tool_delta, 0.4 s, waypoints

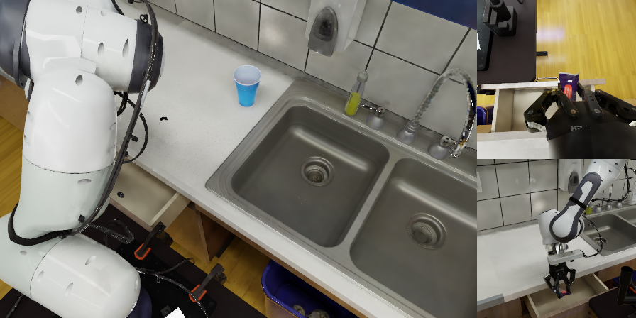R -463 887 579, -30 87 -40, -80 -1 59, 42. Camera 1098, 0 83 56, 100 0 0

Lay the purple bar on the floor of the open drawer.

R405503556501448498460
